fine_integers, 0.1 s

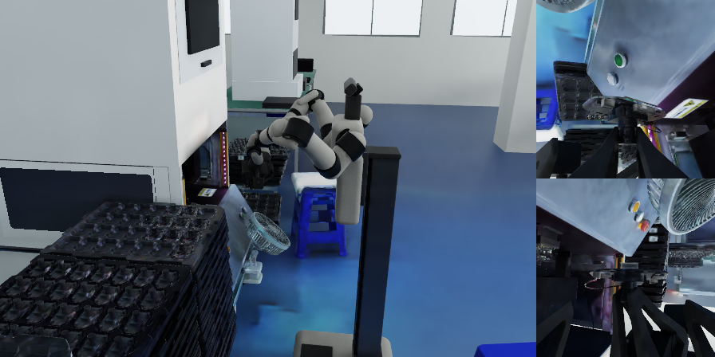R 373 -1 117, 27 82 -50, -96 28 -6, 89. L 379 21 110, 29 -39 -87, 92 36 15, 13. Camera 66 1790 782, 13 -93 -34, -99 -13 0
37335,-99,11723,-13379,17223,6988,8894,37907,2094,11038,15350,21530,-2140,1313

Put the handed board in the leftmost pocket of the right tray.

37505,889,10371,-13136,17444,7139,8894,37907,2094,11038,15350,21530,-2140,0
